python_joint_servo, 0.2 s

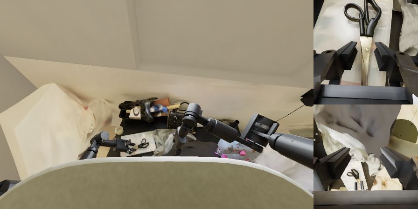R joints -47 83 27 -86 41 97 152, 390 -126 241, 4 6 -100, -100 -1 -4, 55. L joints -93 -106 86 -72 -20 66 83, 449 191 64, 18 -55 -82, -95 -32 0, 34. Torso joints 464. Base. Camera 118 1 982, 67 0 -75, 0 -100 0
right.servo_j([-0.819, 1.451, 0.470, -1.508, 0.708, 1.688, 2.657])
right.gripper.move(0.055)
left.servo_j([-1.618, -1.851, 1.503, -1.254, -0.341, 1.145, 1.444])
left.gripper.move(0.034)
torso.move(0.464)
base.move(0.000, 0.000, 0.000)

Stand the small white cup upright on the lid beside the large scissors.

left.servo_j([-1.618, -1.851, 1.503, -1.253, -0.342, 1.144, 1.444])
left.gripper.move(0.039)
